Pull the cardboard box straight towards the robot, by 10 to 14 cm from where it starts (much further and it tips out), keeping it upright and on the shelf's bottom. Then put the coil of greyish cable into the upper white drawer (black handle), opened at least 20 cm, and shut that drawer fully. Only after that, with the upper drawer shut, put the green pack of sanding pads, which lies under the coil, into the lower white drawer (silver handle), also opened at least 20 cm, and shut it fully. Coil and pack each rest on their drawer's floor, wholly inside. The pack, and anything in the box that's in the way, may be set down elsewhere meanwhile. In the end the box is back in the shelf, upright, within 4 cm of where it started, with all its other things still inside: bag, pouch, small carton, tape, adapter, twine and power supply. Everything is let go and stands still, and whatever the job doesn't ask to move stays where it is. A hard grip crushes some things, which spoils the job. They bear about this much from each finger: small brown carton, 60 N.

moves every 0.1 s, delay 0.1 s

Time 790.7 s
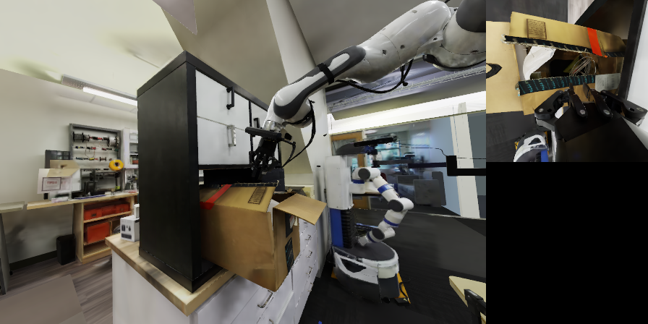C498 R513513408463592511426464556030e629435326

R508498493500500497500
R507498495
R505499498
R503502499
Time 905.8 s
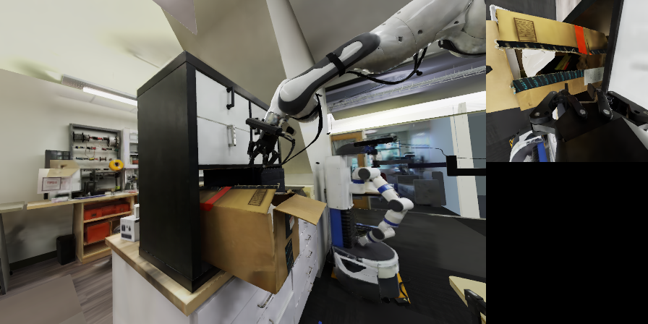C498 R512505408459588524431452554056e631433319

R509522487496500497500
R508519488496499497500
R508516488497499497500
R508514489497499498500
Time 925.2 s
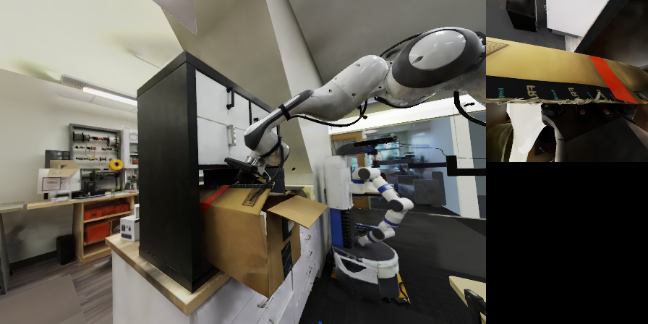C498 R481542393444579476429469563001e606453338

R538486486
R534490488
R533491488
R532493489
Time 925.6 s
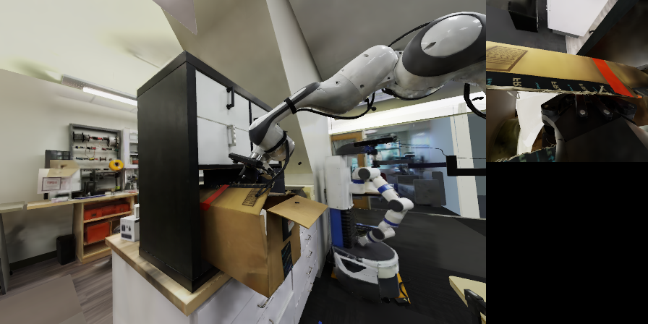C498 R486539391445580476429469563001e609449335

R531493489
R528495490
R528495490498499500500
R527495491
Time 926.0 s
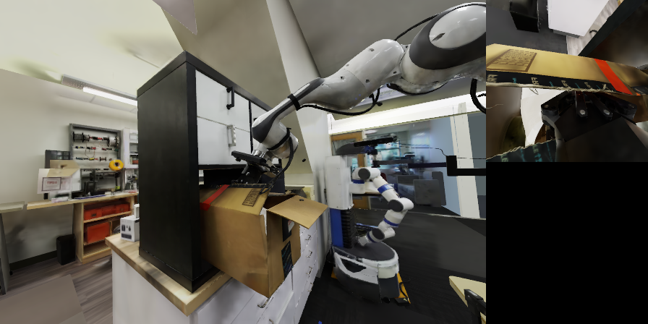C498 R489537390445580476429470563001e612447334

R528495490
R528494490
R526495490
R524495490
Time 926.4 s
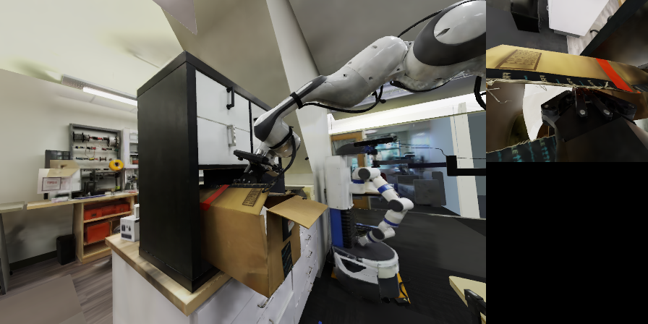C498 R491536389445580476429471564001e613446333

R522496491
R520496492
R517495494
R516493495
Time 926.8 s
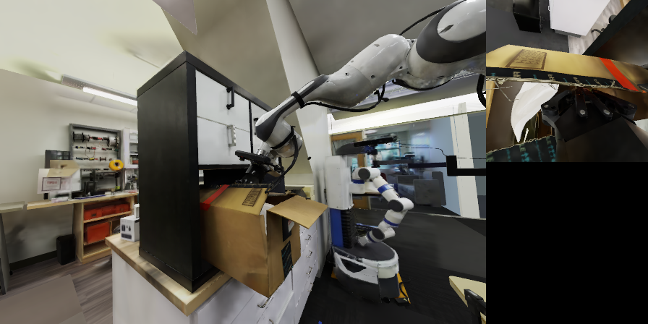C498 R493537388446581475428472564001e614444332

R514492495
R511494496
R507497496
R502501498
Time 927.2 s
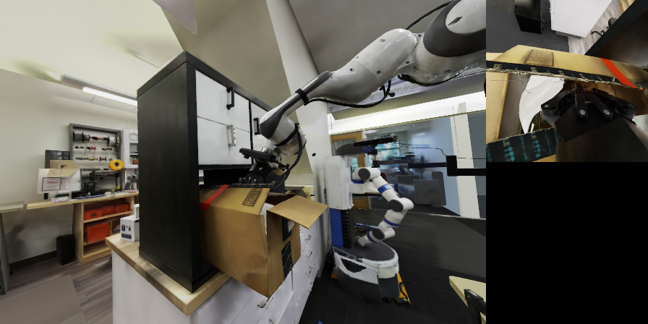C498 R496535387445580475428471563001e617442331

R498503499
R496503501
R495502502
R495502502
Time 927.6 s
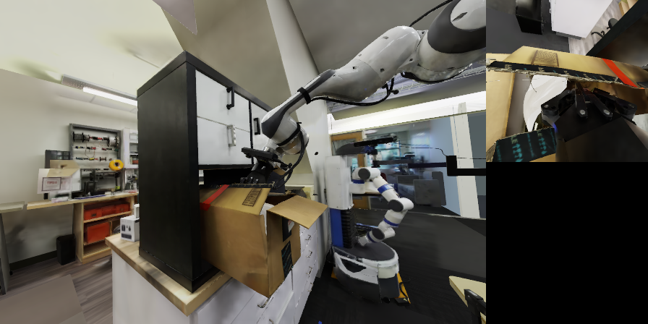C498 R498535386445580474428471563001e618441330

R495502502
R495502502
R495502502
R495502502
R495502502
R495501503
R496500503
R497500503
R498500502
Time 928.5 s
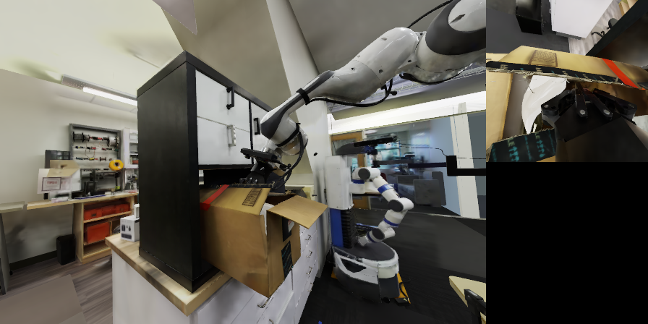C498 R497535387445580474428471563001e617442330

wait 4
R504499497
R507498495
R511498493
R514497491
R517497488
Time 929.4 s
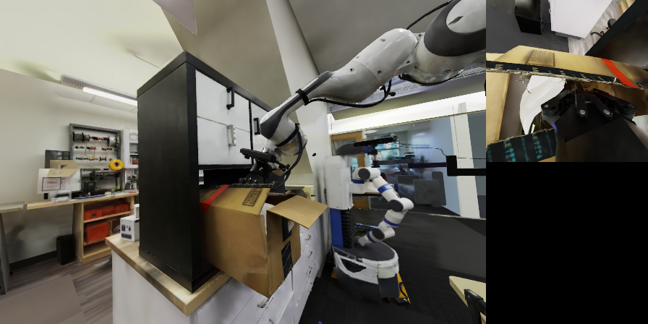C498 R496535387445579474428471563001e617442331

R521496487
R523494485
R525493484
R526492483
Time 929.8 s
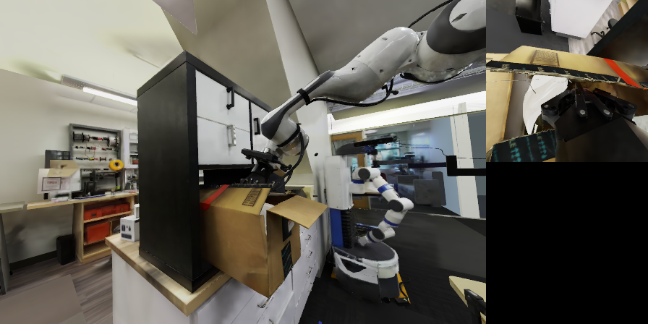C498 R498536386445579474428471563001e618441330

R526493483
R523494486
R520495488
R512496494
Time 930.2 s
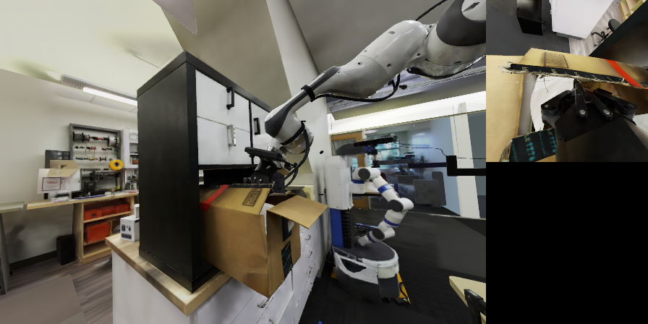C498 R501535384445579474428471563001e620440328

R505498500
R499498504
R494499507
R491500510
R489502511
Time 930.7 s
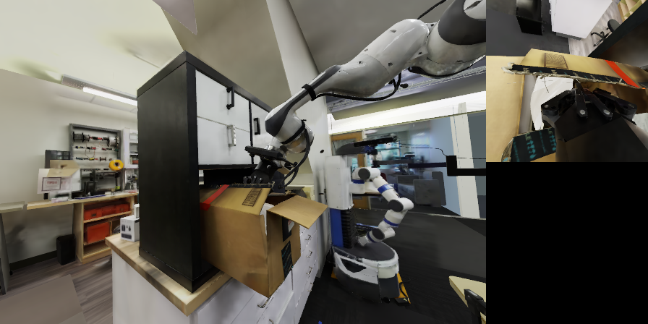C498 R500534384444579474429470563001e620439328

R490504511
R494504508
R495503507
R496502506
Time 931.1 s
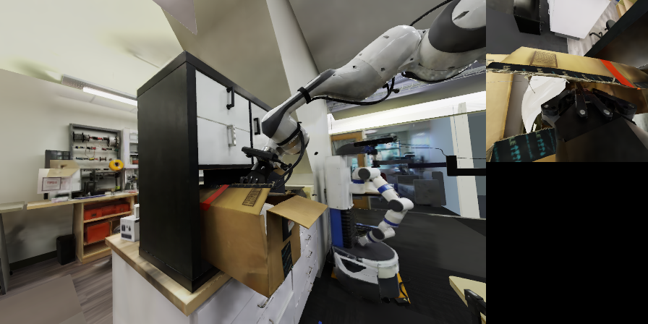C498 R497534387444579475429469563001e618441330

R496501506
R496501506
R498502505
R500502503
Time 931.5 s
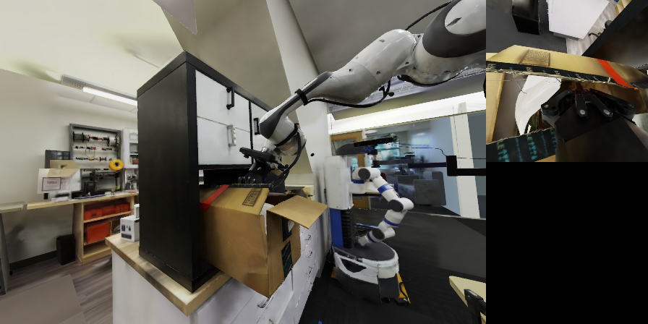C498 R495534389443578475429468563001e616443331

R503502501
R504501500499500497500
R505501500499500497500
R505501500
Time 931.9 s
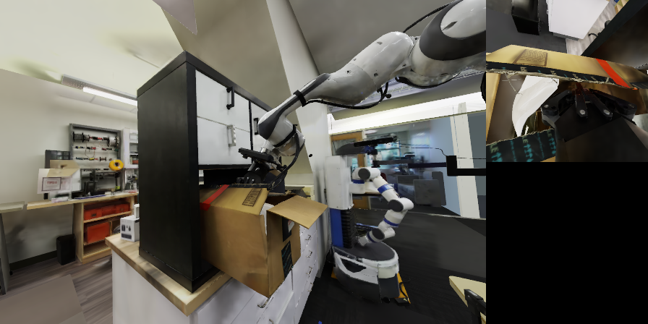C498 R494535389443578475429469563001e615443332

R505501501
R504501501
R503500501
hold
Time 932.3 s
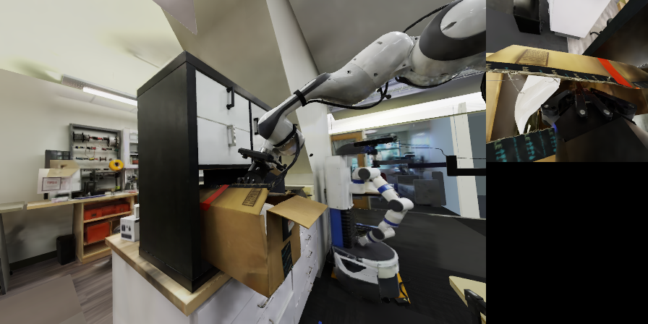C498 R494535389445579475429471564001e616443332

hold
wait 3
R504491506
R508483513
R512476519
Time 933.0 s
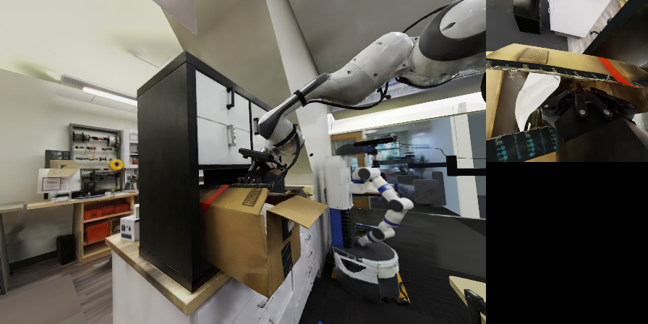C498 R495534390445580475428471563001e616443332

R514472522502501500500
R517473521506504497515
R519474518510507495515
R520476514514509493530
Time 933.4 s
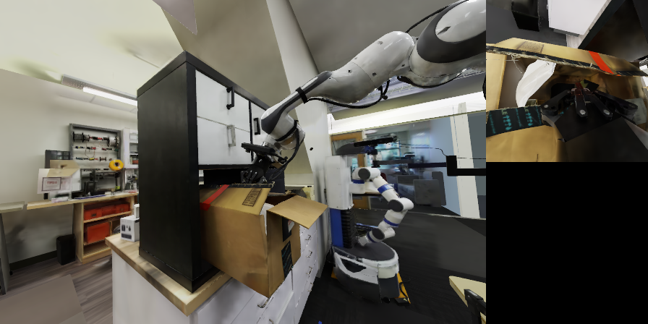C498 R499528398446581478429470564008e618443333

R520477513518511492517
R522479511519512491531
R524481509520512491519
R520487503514509495515
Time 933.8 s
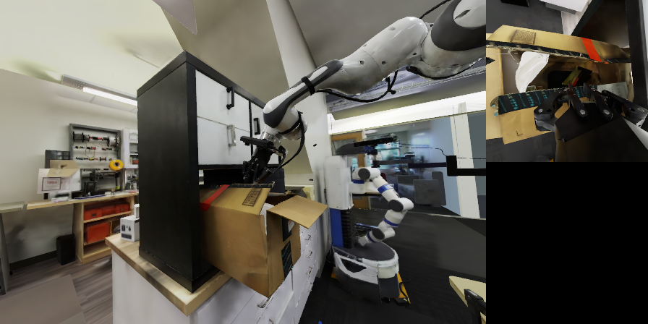C498 R503521406454589499433466566039e620440329

R515493497508505498500
R511498494503502500500
R509501495
R507501495
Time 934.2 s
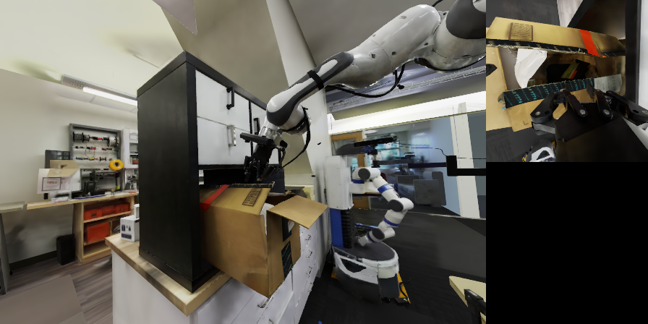C498 R506519407458590508435463567048e622438325

R506501494
R505500493
R505499494
R503498496
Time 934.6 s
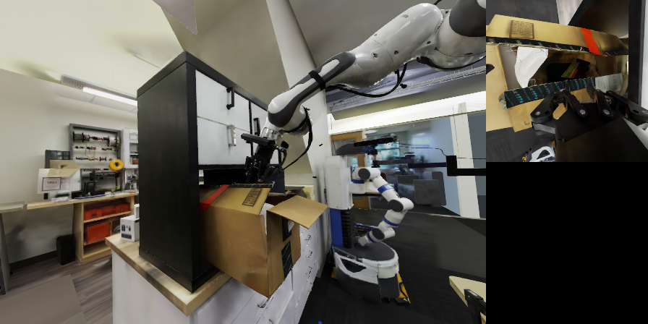C498 R507519407457590509435463567048e623437325

R502498499
hold
hold
R498502501
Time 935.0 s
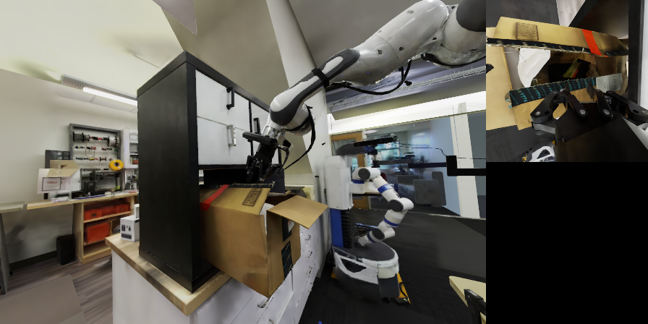C498 R508518405457590510436462566048e625436323

R498502501
R498501501
R497501501
R497501501
R497501501
R497501501
R491504495497504505500
R485506490494509511500
R480510485491513515500
R480513481489514516500
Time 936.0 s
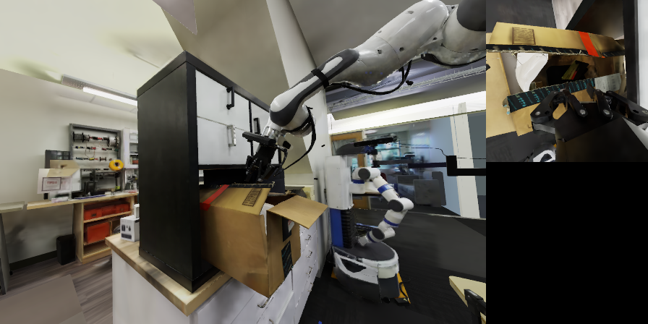C498 R506519404452587509441460570048e624436323

R480517485491511512500
R480520490493508508500
R478523497496505505500
R476526501497503503500
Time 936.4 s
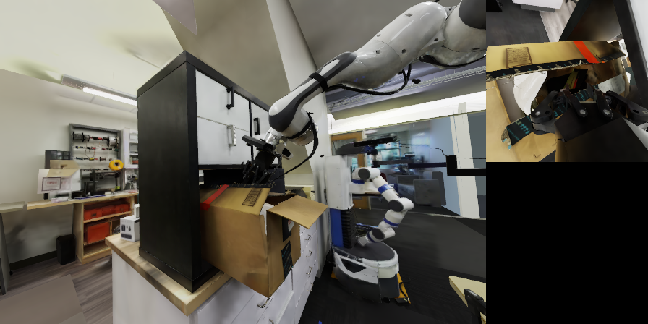C498 R501524400444583509453460578048e623437323

R474528503498502503500
R471527505498502503500
R469526507498501503500
R468526507498501503500
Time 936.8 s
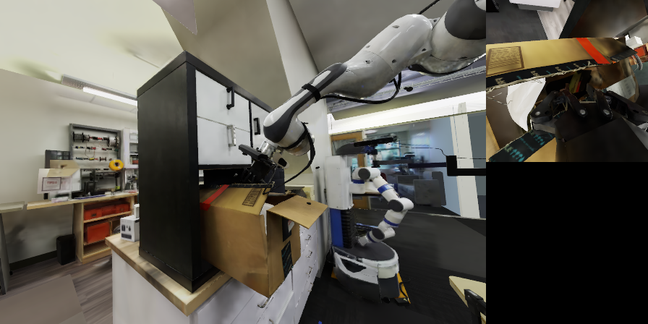C498 R497532400444582509454460580048e618440326

R469525508499500503500
R470524508499500503500
R472522508499500503500
R474521508499500503500
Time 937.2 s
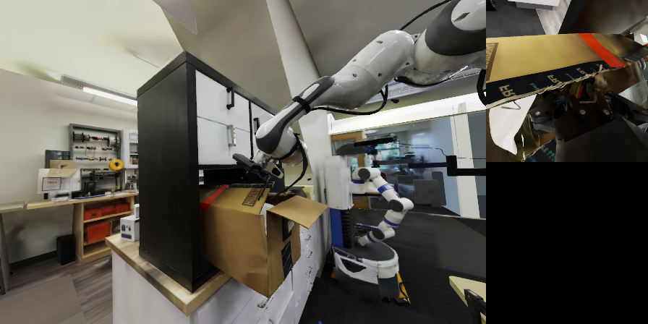C498 R491540401444583509455461580048e612445329

R476519508499500503500
R477517507499500503500
R479514506499500503500
R480511506499500503500
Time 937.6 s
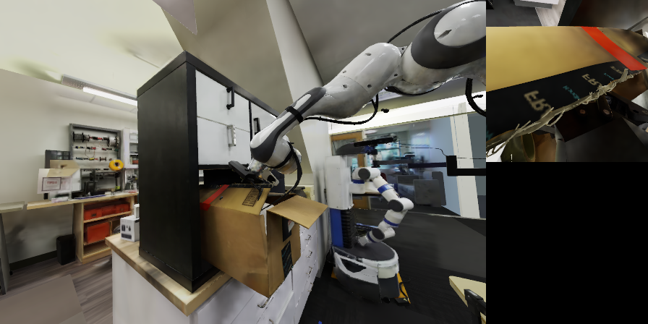C498 R487547402445583509455461580048e607449331

R481510505499500503500
R482509505499500503500
R482510505499500503500
R482513506499500503500
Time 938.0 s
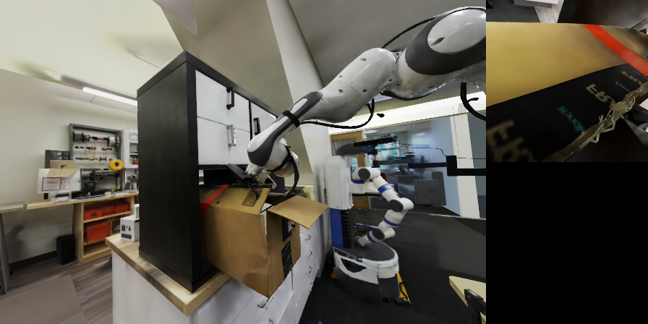C498 R485549402445583509455461580048e605451332

R482514506499500503500
R482516507499500503500
R481518507499500503500
R483520508
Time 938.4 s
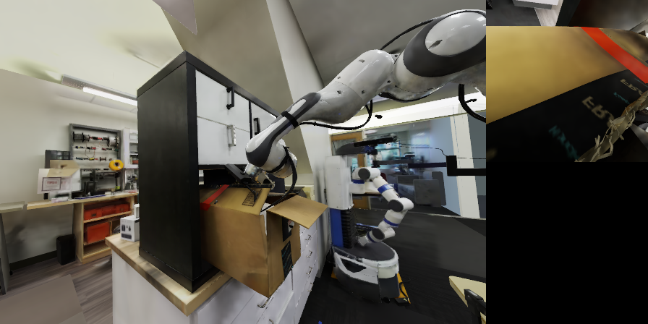C498 R483549402444582509455460580048e604452333

R487520508
R490519508
R493517508
R495512509
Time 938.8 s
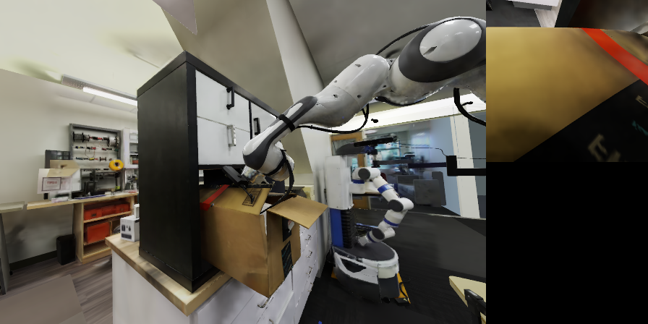C498 R480552402443582509455460580048e602454334

R495506508
R498504506
R499504505
R500503505
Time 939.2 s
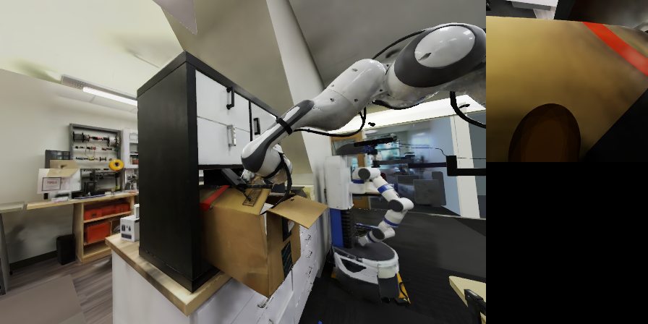C498 R479553403443581509455460580048e601456335

R500503504
R501503504
R501503504
R501503504
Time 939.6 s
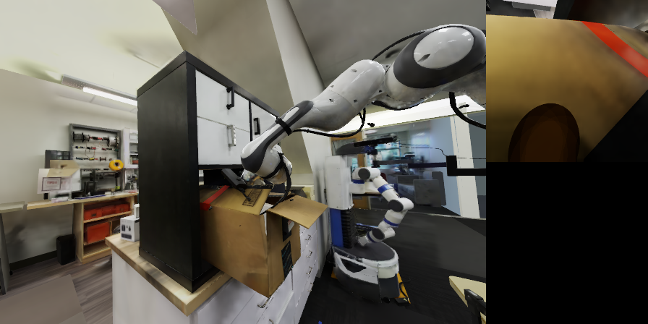C498 R479553403442581509456460580048e601456335

R501503503
R501502503
R502502503
R502502503
R502502503
R502502503
R502502503
R502502503499500500494
R502502503499500500494
R502502503499500500495
R503504502
R503504502
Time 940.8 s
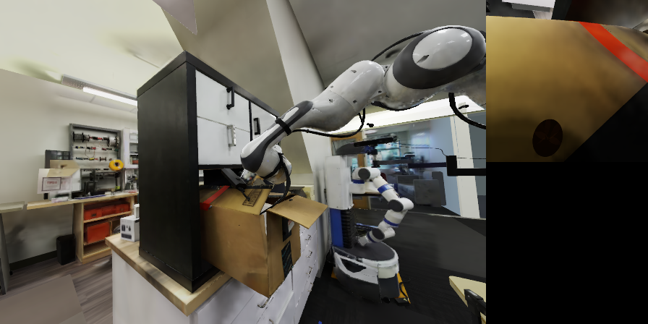C498 R478553404442581509456460580042e601456335

R503504502
R503504502
R503504502
R503504502
R503504502
R504502501499500499494
R505501501499500499494
R506499501499500499488
R509498499499500499493
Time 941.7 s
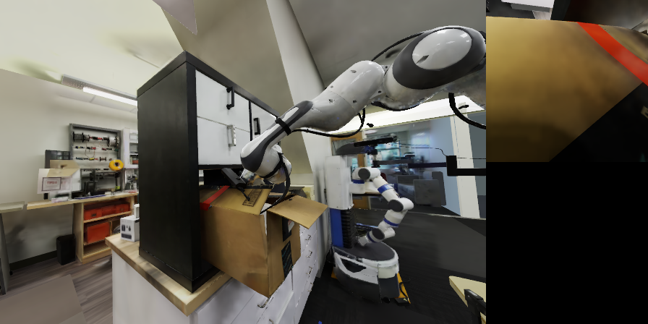C498 R478552404441581509456459580037e601456335

R511495499499500499488
R513493498499500499490
R516489497499500499485
R519486496499499498487
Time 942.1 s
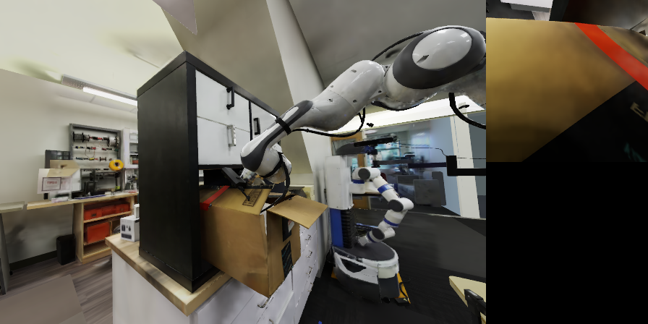C498 R478552405441580509457459580033e601456335

R522483495499499498483
R525481494499499498485
R528479493499499498482
R531479491499499497485
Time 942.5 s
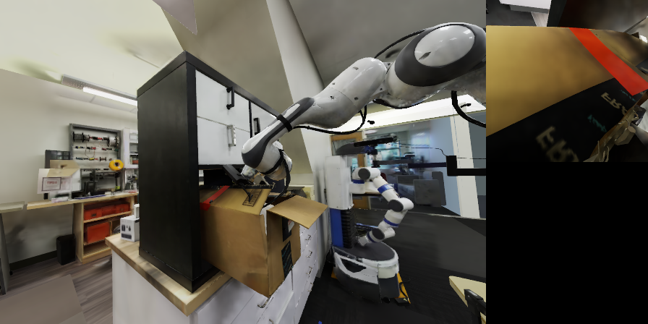C498 R479548405440580509457459580024e602455335

R532480489499499497482
R533480487498499497484
R533481485498498497482
R532481483498498496484
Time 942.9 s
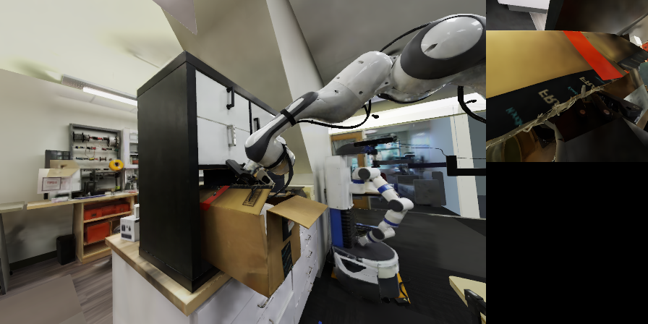C498 R481544407440579511458457580016e605452334

R531483481497498496486
R530484480497498496487
R527487479497498496489
R524490480498498496490
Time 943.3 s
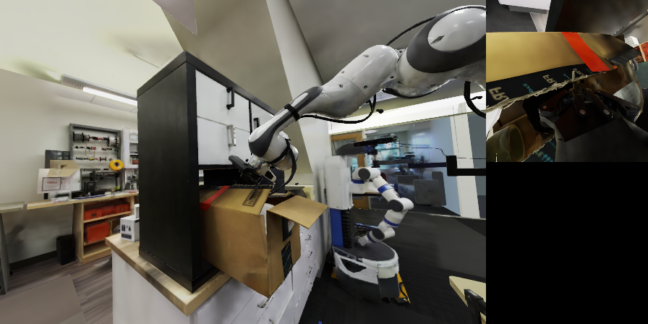C498 R484540408440579511458457580010e608449333

R521492480498498497491
R519493481498498497491
R518494481498498497491
R518494481498498497492
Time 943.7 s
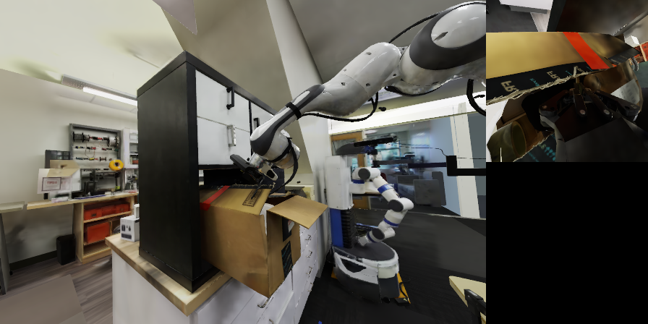C498 R486539407440579510458458580009e609448332

R517494482498498497492
R515495485499499497492
R511496490
R506498495
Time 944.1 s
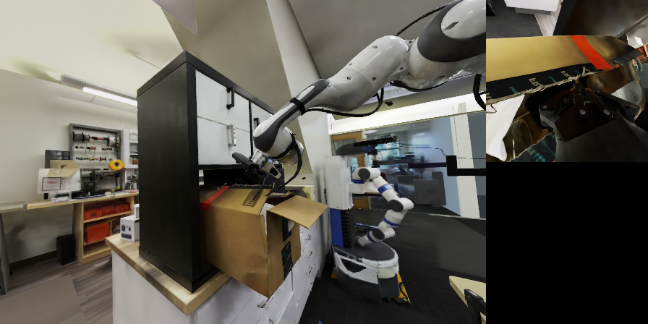C498 R490538403441581508456460580008e611445331

hold
R498501501
R496502503
R496501503
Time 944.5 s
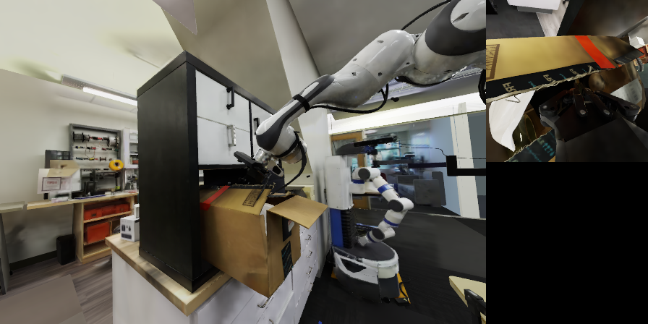C498 R492537402442581508455460580008e613444329

R496501504
R496501504
R495501504
R495501503
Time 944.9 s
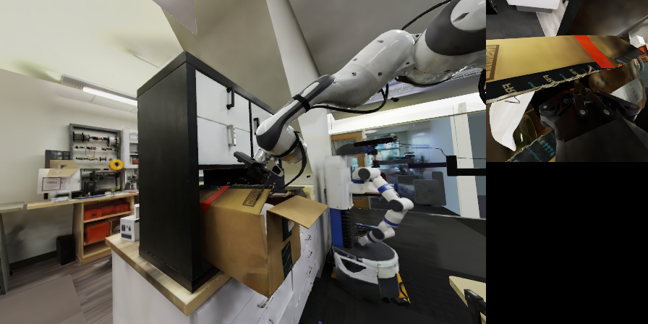C498 R492537402443582508455461580008e613444329

R495501503
R495501503
R495499502502493500493
R495497500505485499493
R496495499506479498493
R498494498507475497493
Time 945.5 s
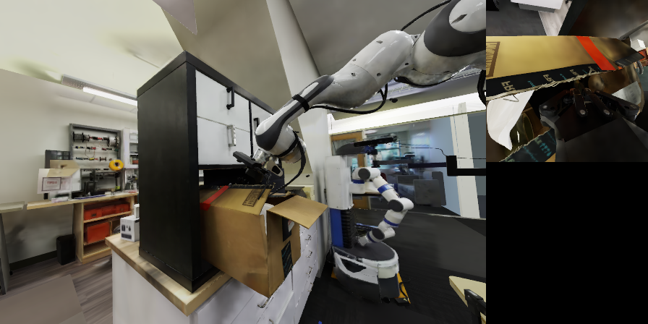C498 R491537402443582507450459576007e613444329

R499493498507474497493
R499493497507474498493
R498494496507473499493
R498494496507473500493
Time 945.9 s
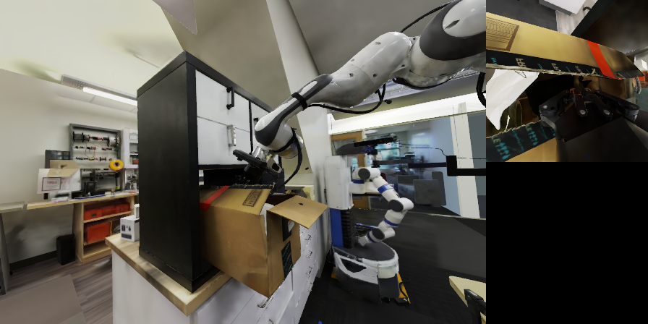C498 R491535401446584500432456558007e613444331

R498493496507473502493
R496491497508472503493
R494490498508471505493
R493489498508470506493
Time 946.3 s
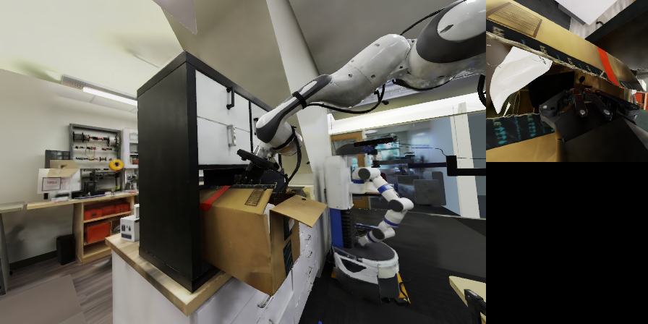C498 R493535399448585492421455541008e614445333

R491488497507470506493
R490487497507470507493
R488487496507470507493
R487487498508469508492
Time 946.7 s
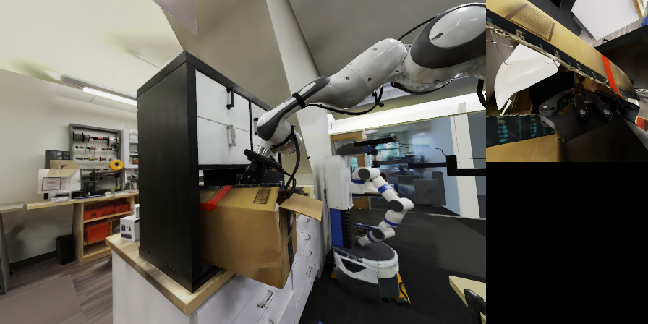C498 R496535399450585483413453518008e615445335

R487486502509469508493
R491488504508470508493
R495484507511474509493
R498481507513476511493
